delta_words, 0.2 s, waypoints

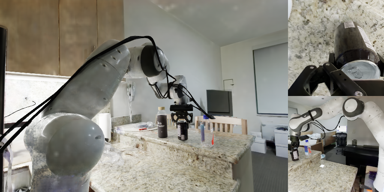R 254 191 949, 8 97 22, -94 -1 35, 67. Camera 569, 0 -3 100, 100 4 0

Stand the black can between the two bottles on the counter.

R right 5 down 6 away 2 tipaway 1 tipright 1 open 22
